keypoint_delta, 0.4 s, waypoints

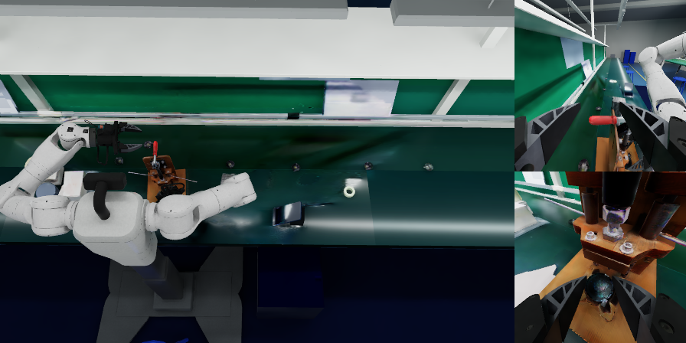R -414 1769 789, -43 61 67, 84 0 54, 42. L -472 1453 886, 95 26 15, 15 1 -99, 73. Camera 1817, 1 89 45, 100 -1 0

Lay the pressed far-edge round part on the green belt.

R499496499512503506492505490 L499500499501500497499500506
